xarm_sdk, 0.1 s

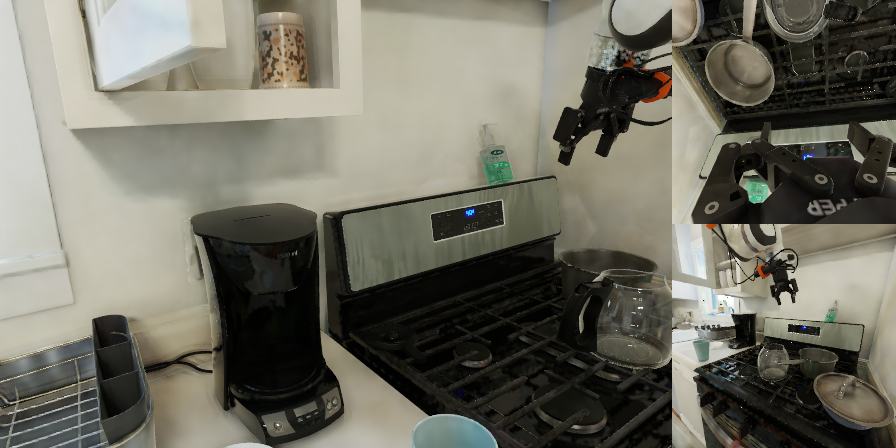R 525 -133 376, 32 -15 -93, 17 98 -10, 88. Camera 54 667 468, 84 -48 -24, -50 -86 -4
arm.set_servo_cartesian([525.3, -132.8, 376.5, -174.1, 20.1, 172.0])
arm.set_gripper_position(850)

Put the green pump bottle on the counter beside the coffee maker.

arm.set_servo_cartesian([621.2, -180.2, 382.2, -174.3, 28.8, 167.9])
